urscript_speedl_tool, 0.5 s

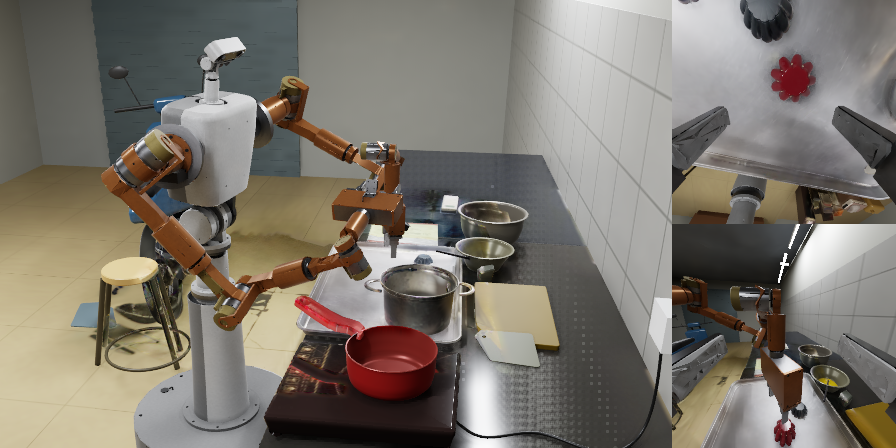R 114 513 1674, 34 -18 92, 94 -1 -35, 83. L 156 743 1833, 0 100 -1, 15 -1 -99, 80. Camera 848, 0 34 94, 100 0 0

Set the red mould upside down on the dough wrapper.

speedl(in_tool([0.000, 0.000, 0.000, 0.00, 0.00, 0.00]), a=5) # right
rq_move(1) # right
speedl(in_tool([-0.001, -0.001, -0.006, 0.00, 0.00, 0.01]), a=5) # left
rq_move(13) # left
